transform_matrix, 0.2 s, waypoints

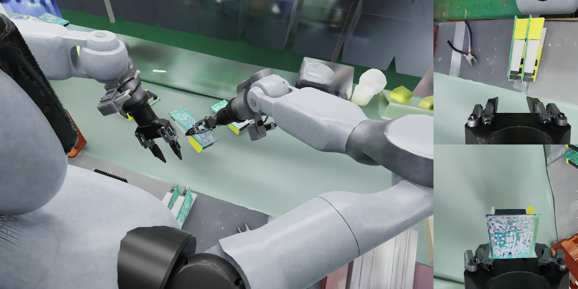R 463 14 106, -1 71 -71, -86 36 37, 74. L 310 15 157, -10 -44 -89, -19 89 -41, 50. Camera -60 -243 755, 59 21 -78, 34 -94 0
right matrix: -0.514 -0.858 -0.008 0.463 -0.609 0.358 0.708 0.014 -0.605 0.368 -0.706 0.106; gripper: 0.074
left matrix: -0.978 -0.187 -0.096 0.310 -0.128 0.891 -0.436 0.015 0.167 -0.414 -0.895 0.157; gripper: 0.050

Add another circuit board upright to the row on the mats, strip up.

right matrix: -0.723 -0.687 0.071 0.447 -0.421 0.520 0.744 -0.022 -0.548 0.508 -0.665 0.111; gripper: 0.033
left matrix: -0.974 -0.220 -0.048 0.349 -0.159 0.823 -0.545 0.018 0.160 -0.523 -0.837 0.171
